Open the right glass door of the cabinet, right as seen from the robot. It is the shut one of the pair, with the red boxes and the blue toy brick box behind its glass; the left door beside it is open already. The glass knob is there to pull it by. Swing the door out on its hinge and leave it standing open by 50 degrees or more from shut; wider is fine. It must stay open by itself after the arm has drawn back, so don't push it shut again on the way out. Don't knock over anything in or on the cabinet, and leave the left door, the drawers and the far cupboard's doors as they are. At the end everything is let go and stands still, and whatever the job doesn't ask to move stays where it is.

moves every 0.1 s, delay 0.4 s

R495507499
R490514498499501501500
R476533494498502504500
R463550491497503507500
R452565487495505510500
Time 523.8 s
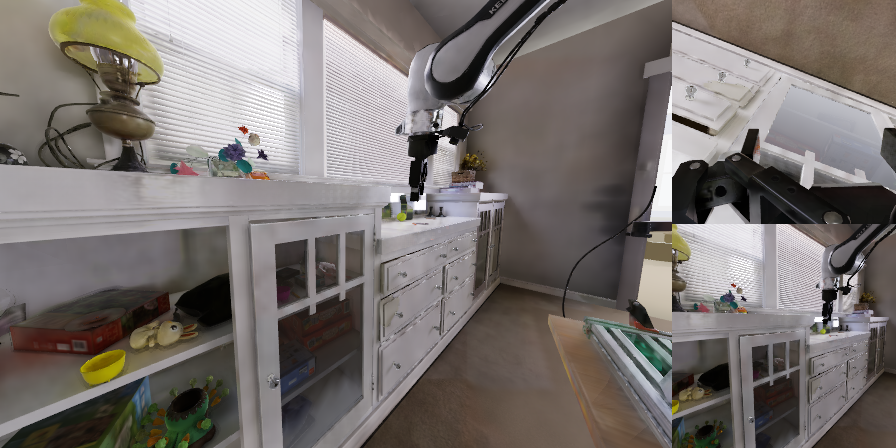C507 R557502402503598520453519414088e627400302

R448573486493506512500
R446575487491508515500
R446575489490509517500
R450570492490508517500
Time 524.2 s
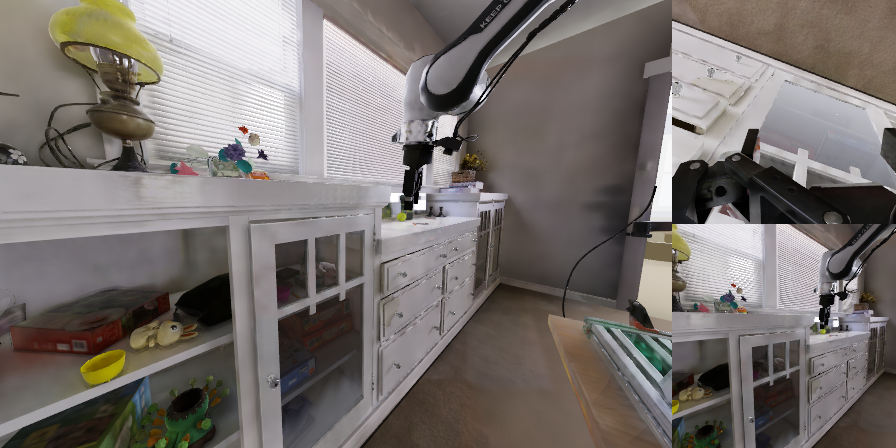C507 R551510400499598518452515414088e623400306

R454565494491507517500
R456559497492506516500
R455555498493506516500
R454554500492506517500
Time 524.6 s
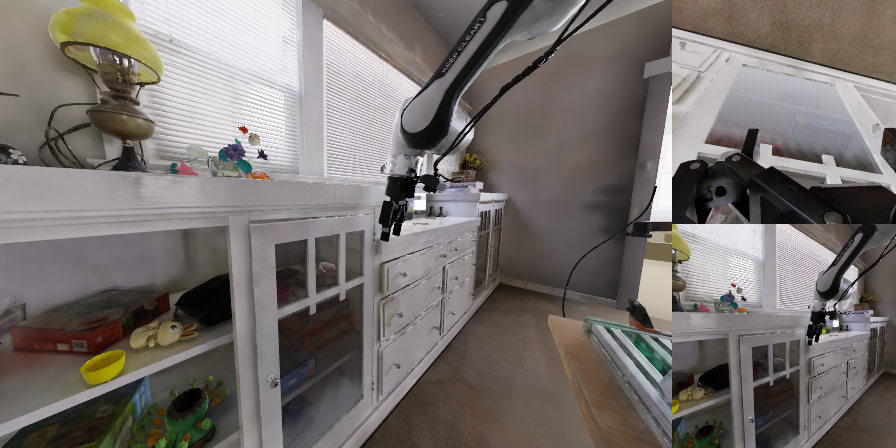C507 R535532395485598508443498418088e609402317

R454556501492507518500
R450560502490508521500
R447565503490509522500
R442569503489510524500
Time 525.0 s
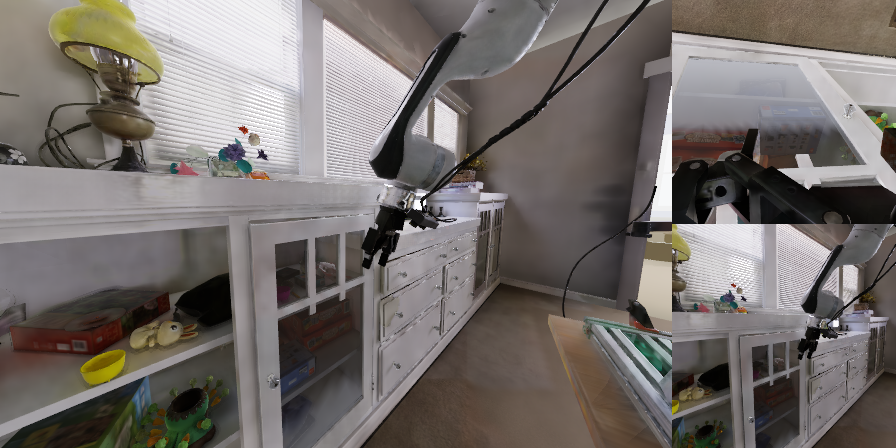C507 R523550390468595500439479424088e594408328

R438572501488510525500
R435572501487510526500
R434572501488511526500
R433571501488511526494
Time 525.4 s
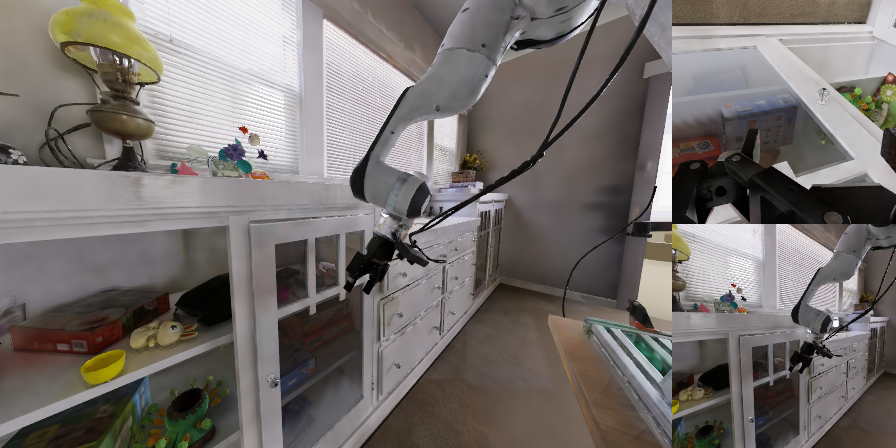C507 R510566387450586493438459433088e584420342

R433570501489511525494
R431569501490511523489
R431568501491511522494
R432563502492510519490
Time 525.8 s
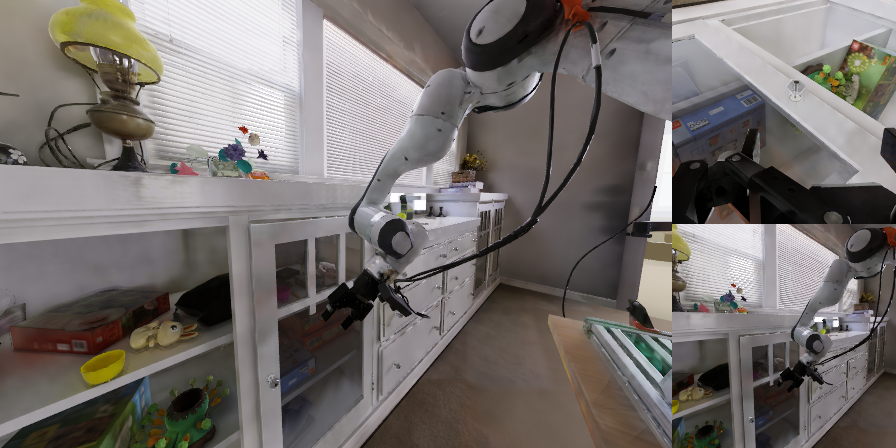C507 R493586383429570488445435447087e577440358

R434559502494509517495
R440549503496507513500
R445539503497506510500
R457526505498505507500
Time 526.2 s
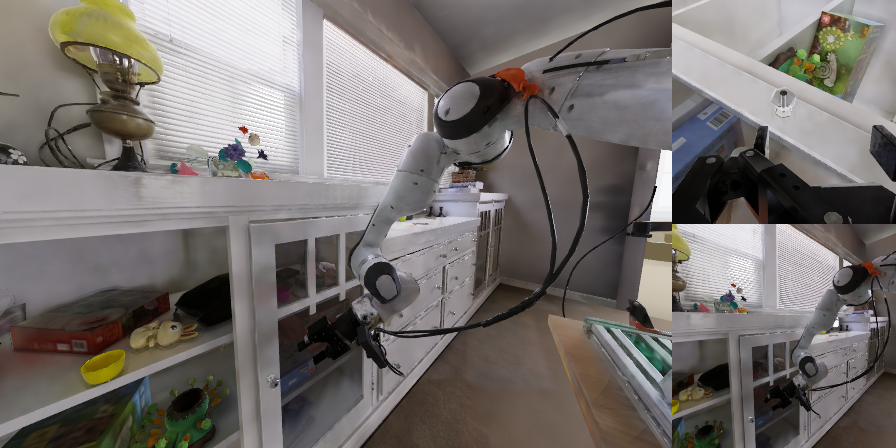C507 R475605380415550487457418461075e572466367

R467516507498504505500
R478507508498503503500
R487503508498503502500
R492501506
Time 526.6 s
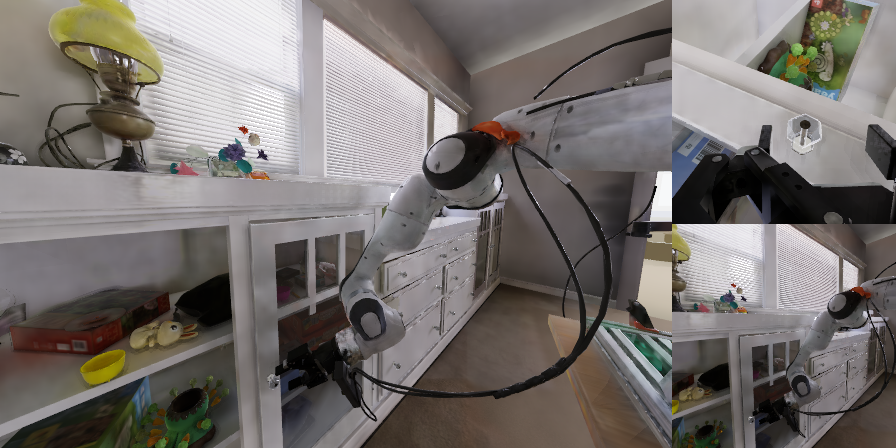C507 R460619378409539490466412467071e567489365

R495500504
R496500502
R496500501
R497500500
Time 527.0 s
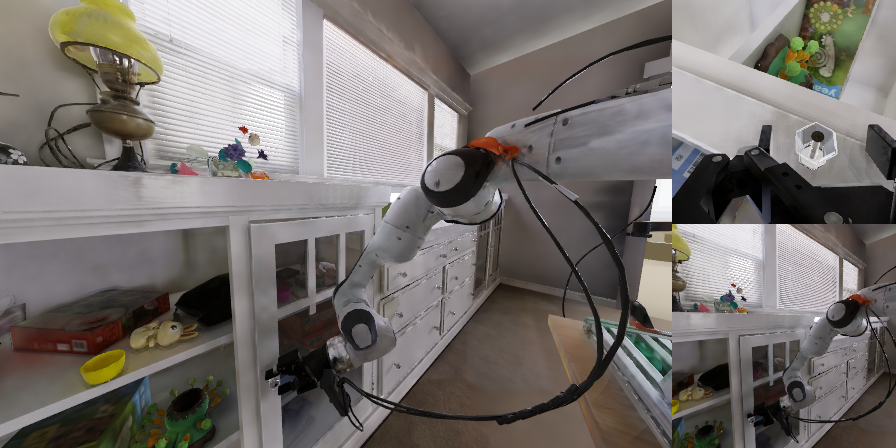C507 R455622380407536491468411468071e565496362

R498501499
hold
hold
hold
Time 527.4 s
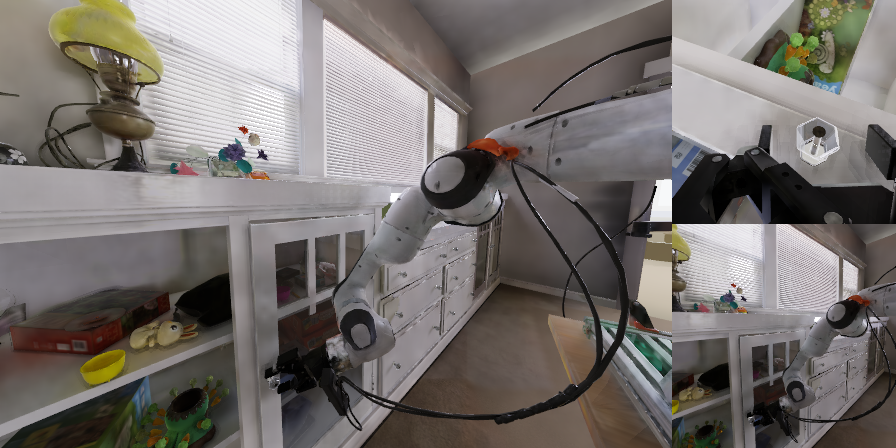C507 R454622380407536492468410470071e565497362

hold
hold
R501501501501499500493
R502503502501499500493
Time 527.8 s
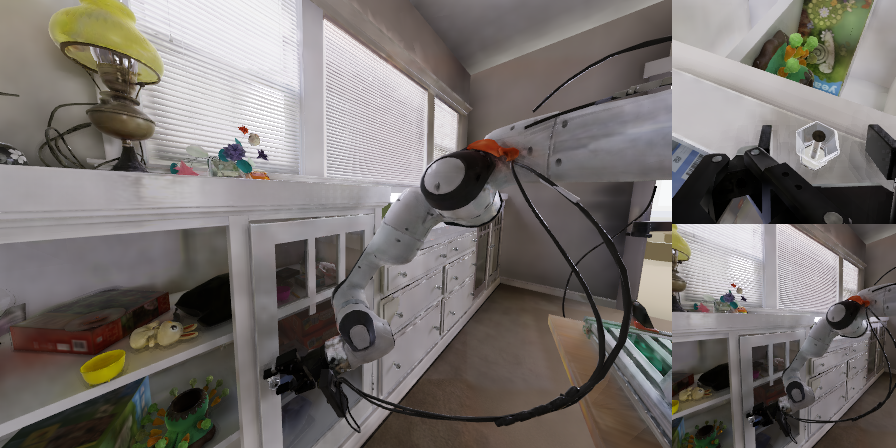C507 R453622380407536492468410470071e565498361

R502503502501499500460
R502503501500499500460
R501502499500499500460
R500501499500499500460
R500500499500499500460
R500500499500499500469
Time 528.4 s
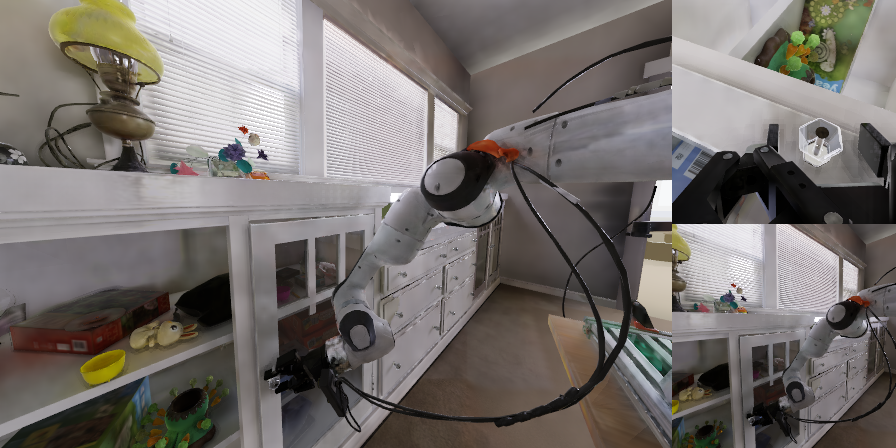C507 R454623381407536493468410470056e565498361

R501501499500499500471
R501501499500499500471
R501501499500499500471
hold
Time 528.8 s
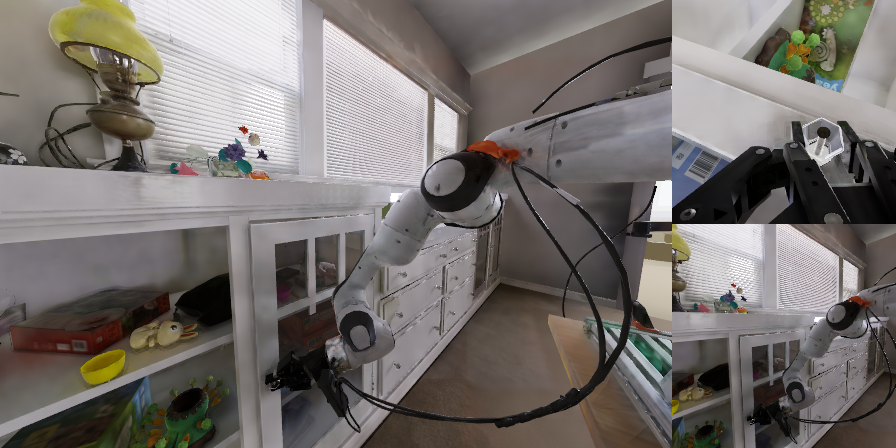C507 R453623381407536493468410470029e565498361

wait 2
R501501498
R505501495500498500490
R509501491500497500490
R520501481501494500490
R531501472501491500490e502480507
R548501459501486499490e506472512
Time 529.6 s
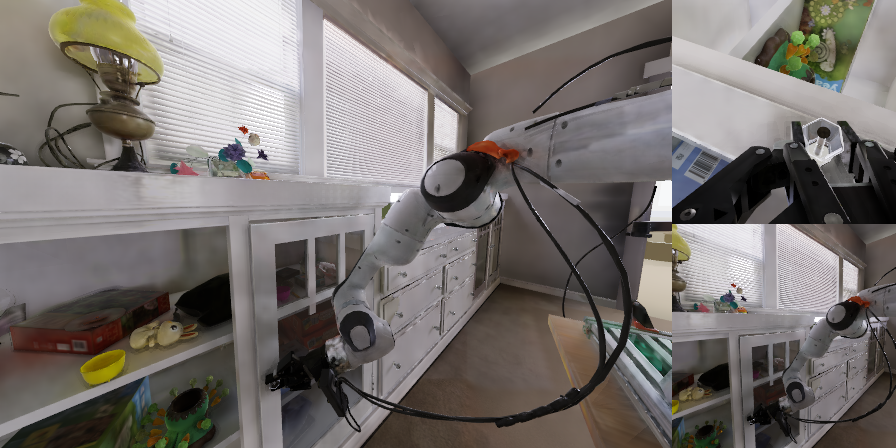C507 R453623381407535492468410470029e565498361

R563501449501482498490
R575501445501480497490
R583501444502480496490
R589501448502480497490
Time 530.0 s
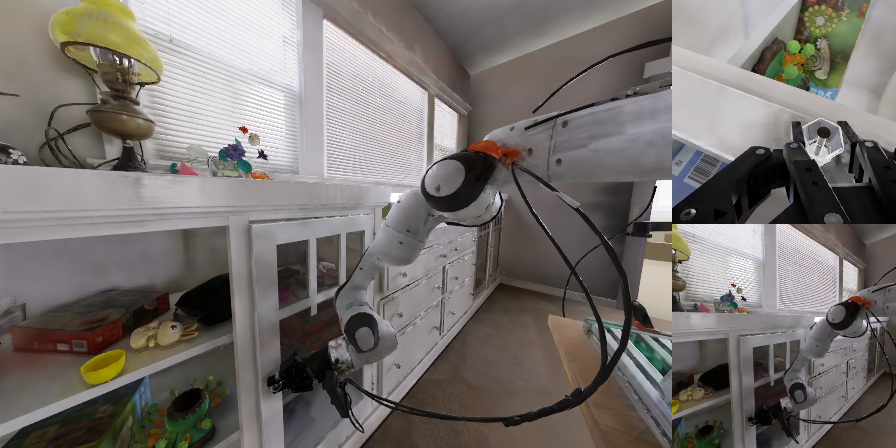C507 R456623378407533487472409469029e566497362

R592501452503480497490
R594501458503480497490
R593501464503481497490
R593501471503482497490
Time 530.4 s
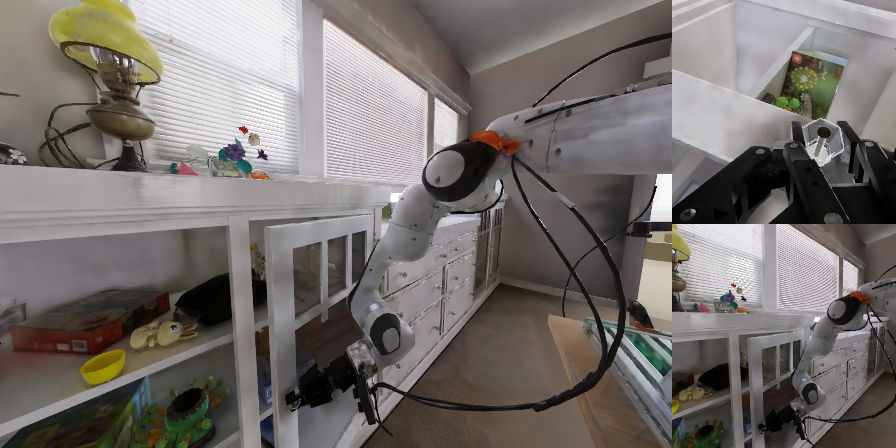C507 R473623365411532469479409465029e568491365

R592501477504483497490
R591501483504483498490
R590501488504483498490
R588501494504483498490
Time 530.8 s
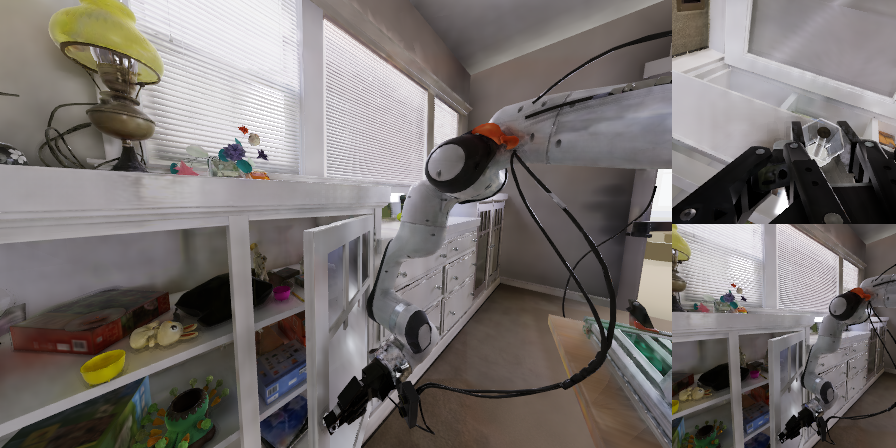C507 R497623352420532449488409461029e572485369

R586501498504484499490
R581501504504485500490e519494512
R576501507504485500490
R562501510504488501490
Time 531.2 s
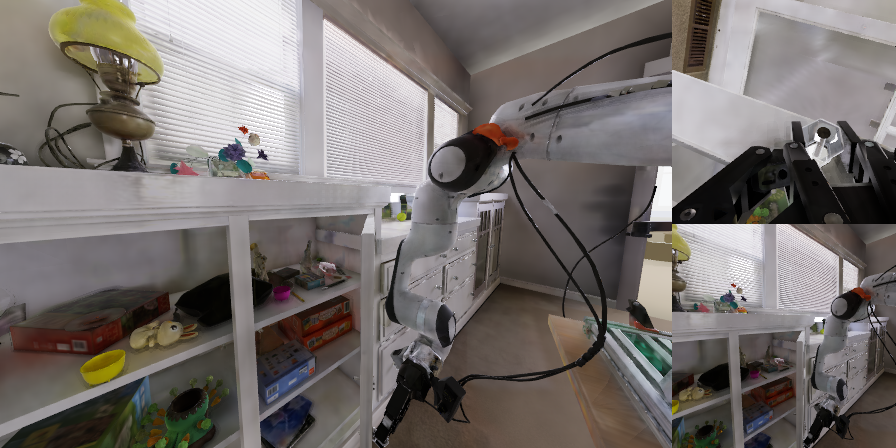C507 R524623345433532433496408460029e575483371

R549501511504491502490
R530501509504494504490
R517500508503497504490
R504500505503499505490
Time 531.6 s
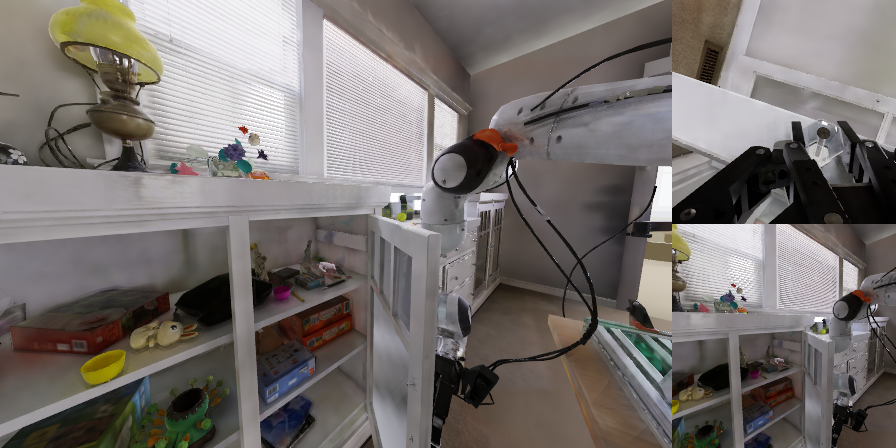C507 R550623345449534421501409460029e578482374

R497500504502500505490
R493500503502501506490
R493500503502501506490
R492500503502501506490
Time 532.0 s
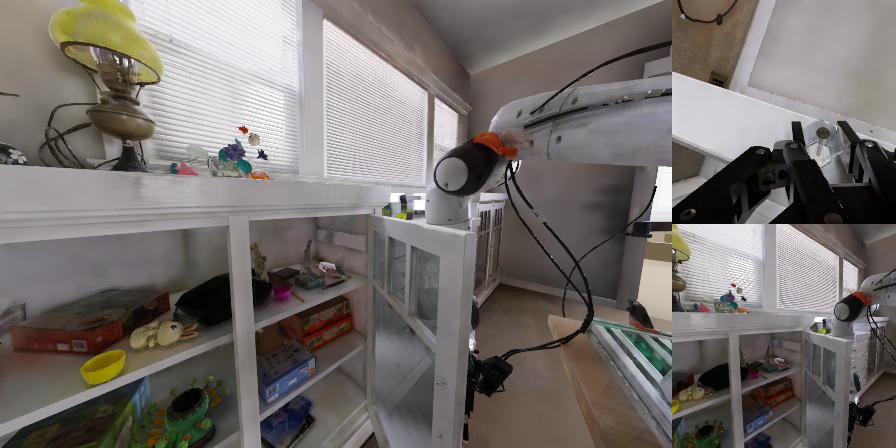C507 R563623347457536417503409459029e580482375

R492500503502501506490
R492500503502501506490
R492500503502501506490
R493500503502501505490
R494500503502501503490
R495500503
R496501504
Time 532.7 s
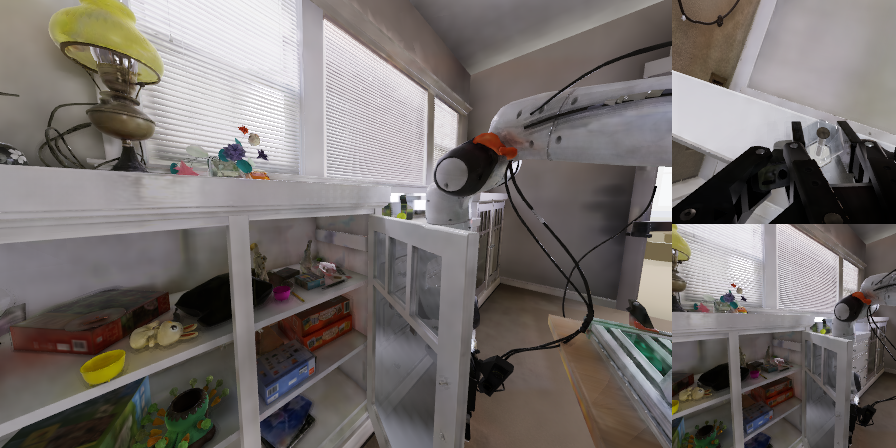C507 R563623347457536417505409458029e581482375

R496501504
R496501504
R497501504
R498501504
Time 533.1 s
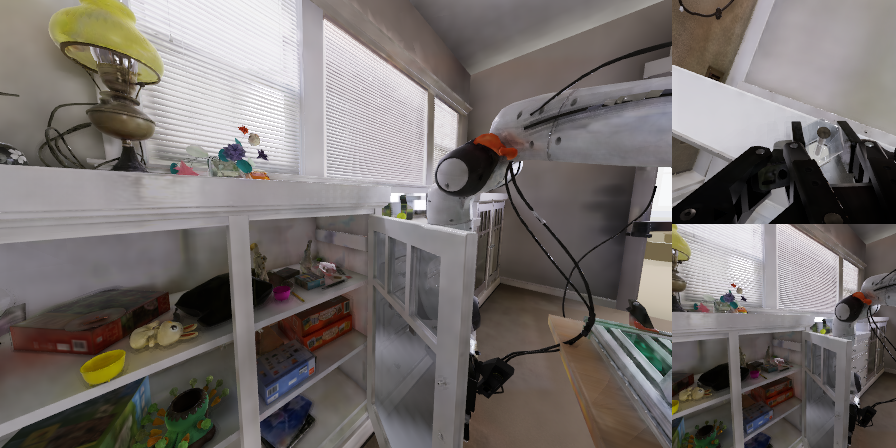C507 R563623347455535418507410458029e582483375

R498501504
R498501504
R498501504
R498501504
R498501504
R498501504
R498501504
R499500505501501499540
R499500505501501499540
R501499507501501499540
R504498503499501498540
R515492507498501497540
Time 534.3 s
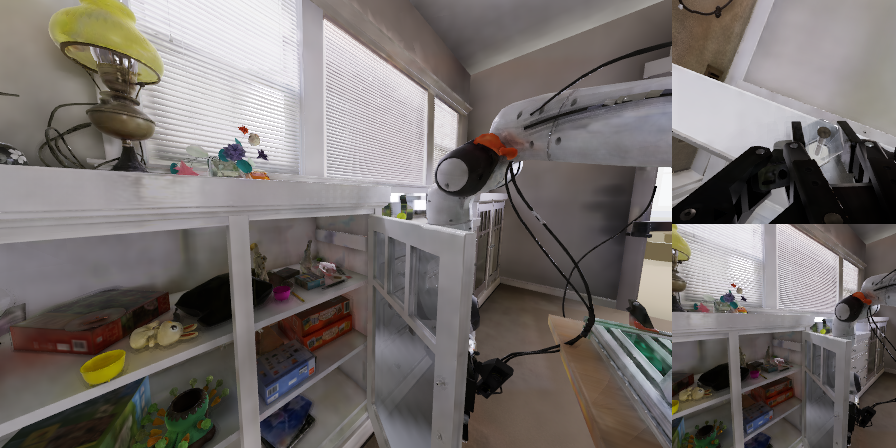C507 R562623347455535418508410458029e582483375

R524487513497501497532
R535479525497500497522
R543472534496499497513
R543469535495499497500
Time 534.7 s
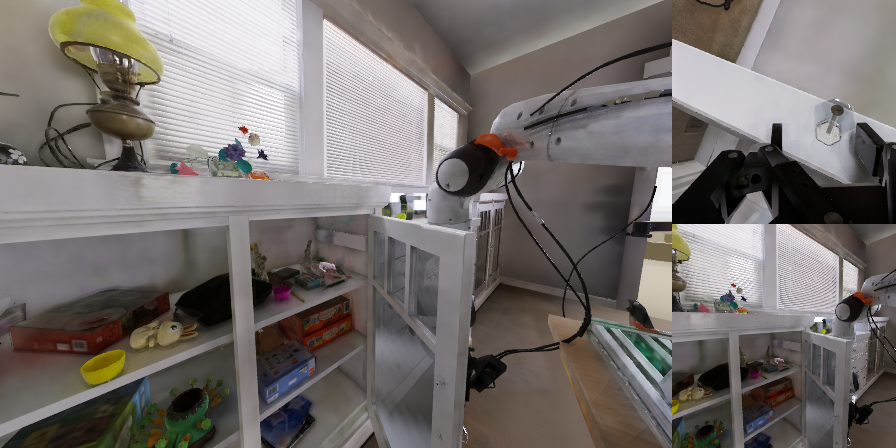C507 R560623352454537419510412454061e583483376

R540469533494499497500
R531474520494499496500e519491507
R523480509494499495500e513493505
R514485497493498495500
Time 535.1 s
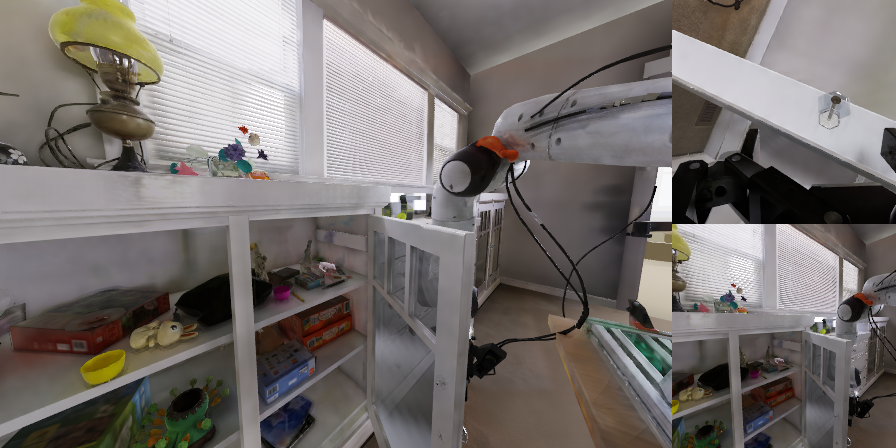C507 R568621363453538421509413452088e587482378

R508488489493498495500
R505489485493498495500
R505490484493498494500
R505490484493498494500
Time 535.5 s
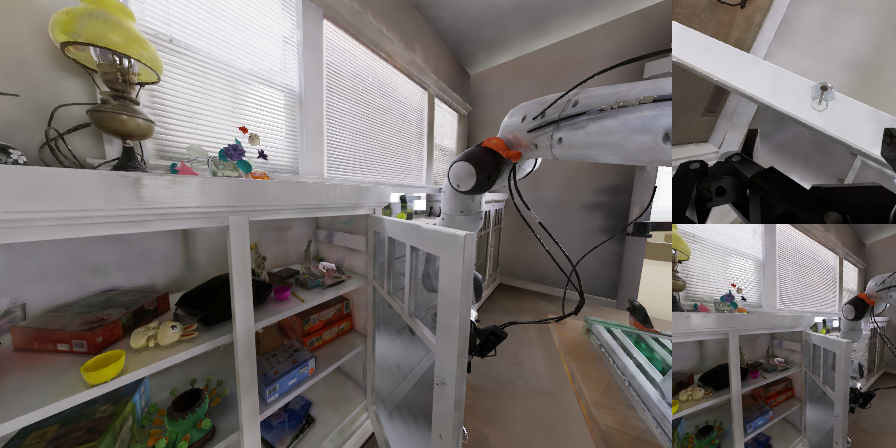C507 R576616374451538422510413451088e594480381

R505490484493498494500
R503492486494498495500
R502494489496499497500
R501496493498499498500
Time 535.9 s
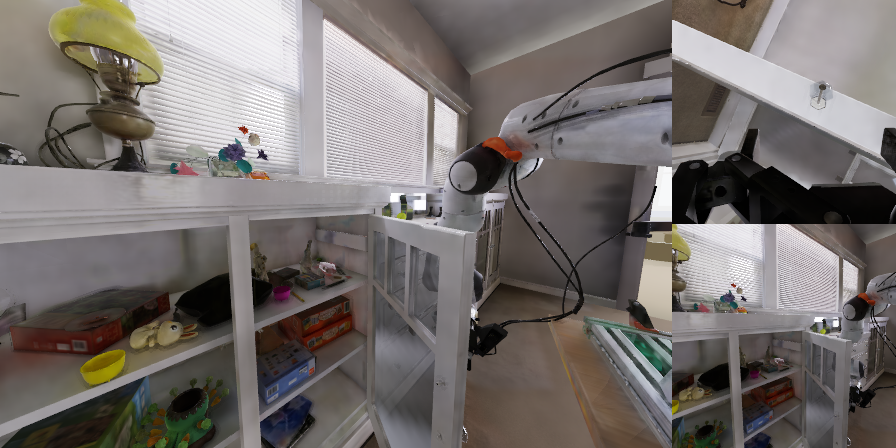C507 R577615375452538421511413452088e594480381

R501497496
R502497499
R502498501
R502499502
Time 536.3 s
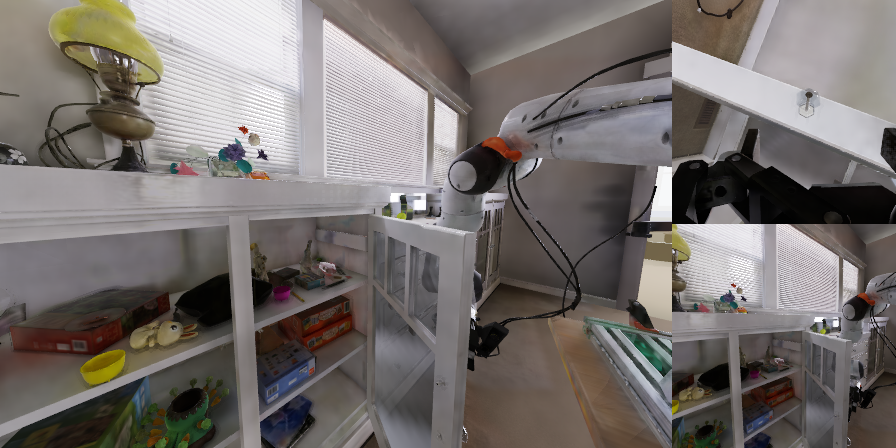C507 R578613371454535418508410457088e594480381

R502501502
R501501501
hold
hold
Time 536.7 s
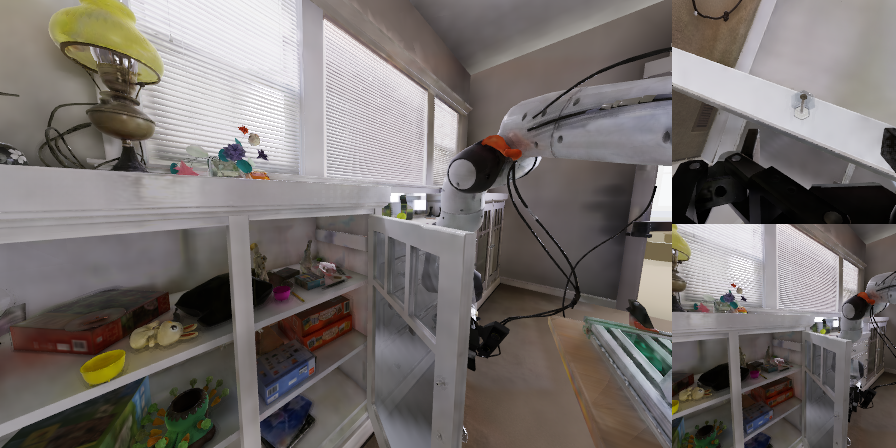C507 R578612370455535418507410457088e593479381

hold
hold
hold
hold
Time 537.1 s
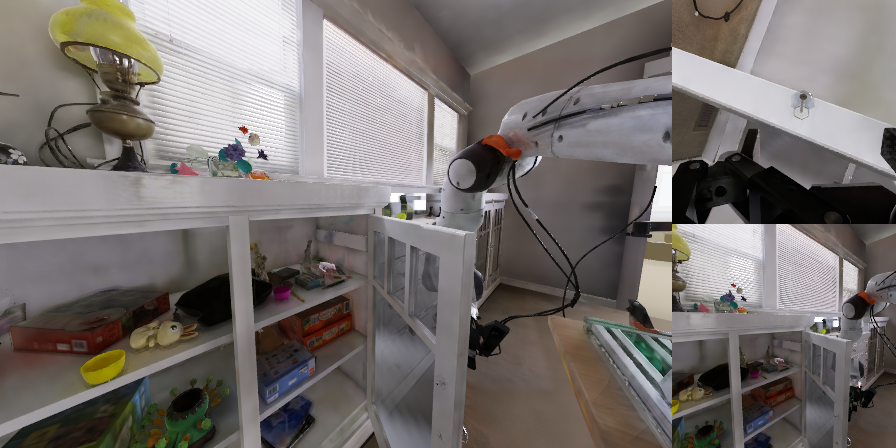C507 R578612371455535418507410457088e593479381

hold
hold
hold
hold
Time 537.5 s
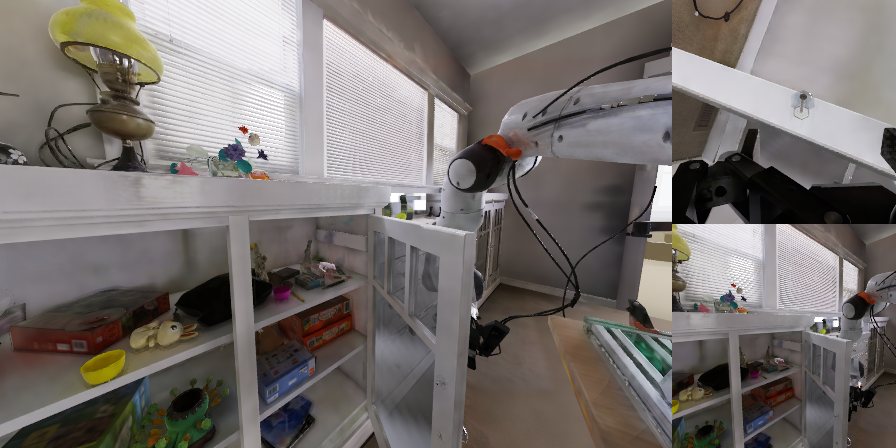C507 R578612371455535418507410457088e593479381

hold
hold
hold
hold
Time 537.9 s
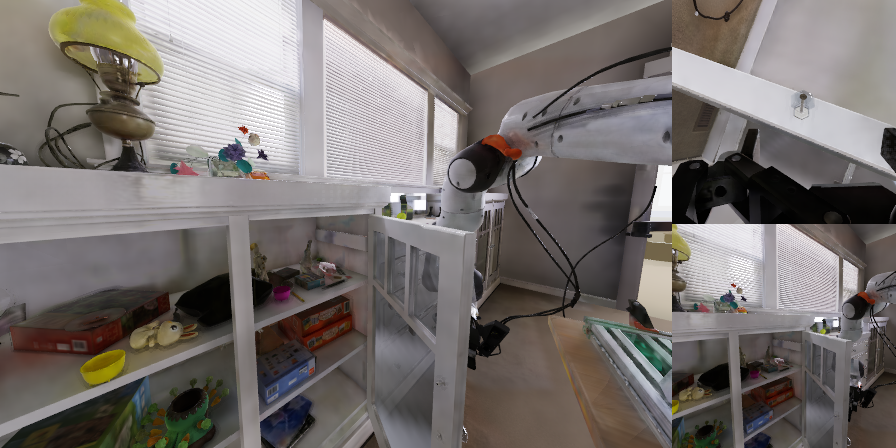C507 R578612371455535418507410457088e593479381

hold
hold
hold
hold
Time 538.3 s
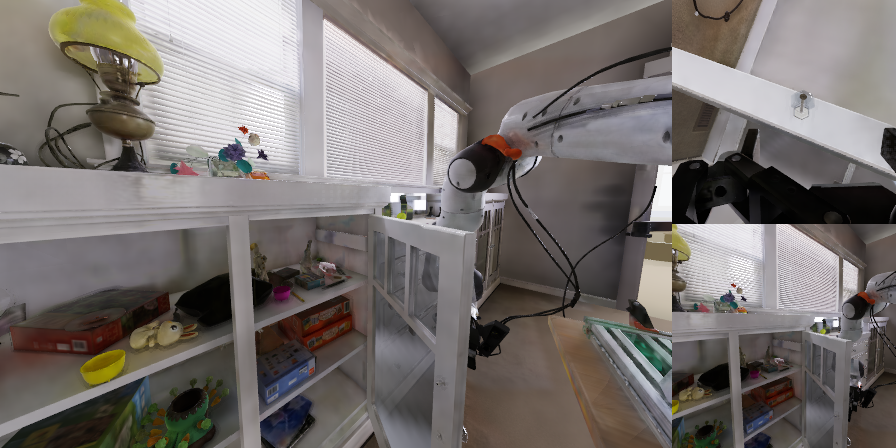C507 R578612371455535418507410457088e593479381

done
